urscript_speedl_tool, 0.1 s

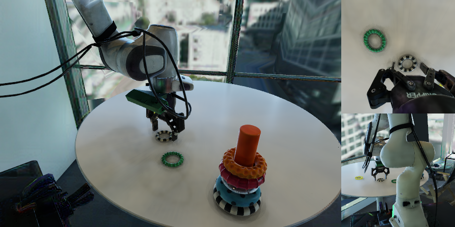R -20 410 609, 0 100 0, -75 0 67, 85. Camera 417, 0 47 88, 100 0 0

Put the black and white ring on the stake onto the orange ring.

speedl(in_tool([0.000, 0.000, 0.000, 0.00, 0.00, 0.00]), a=5)
rq_move(128)
